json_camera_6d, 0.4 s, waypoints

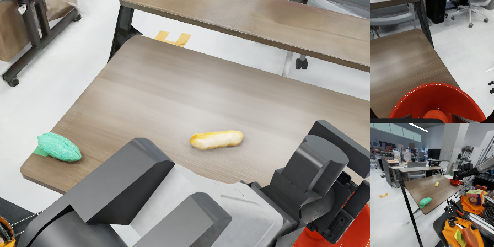R 220 129 728, 64 -7 77, 66 57 -49, 61. Camera 698, 0 -66 -75
{"arm": {"position": [0.220, 0.129, 0.728], "rotation": [0.401, -0.819, -0.410, 0.658, 0.569, -0.492], "gripper": 0.061}}

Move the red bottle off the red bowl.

{"arm": {"position": [0.220, 0.130, 0.728], "rotation": [0.403, -0.819, -0.409, 0.656, 0.570, -0.494], "gripper": 0.022}}
